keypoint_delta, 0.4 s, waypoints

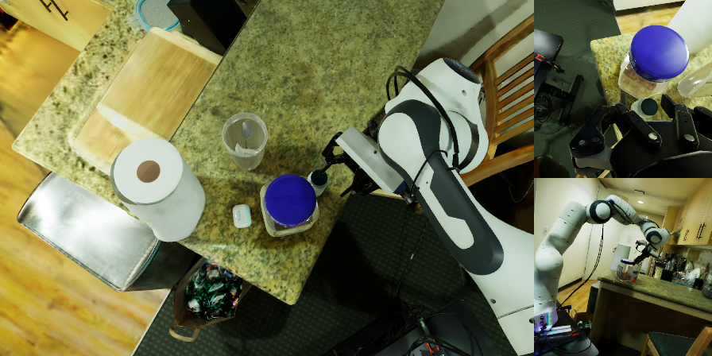R 147 823 211, -46 83 -31, -68 -10 73, 62. Camera 997, 0 97 26, 100 0 0

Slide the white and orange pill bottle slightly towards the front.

R504533549474474476489491500
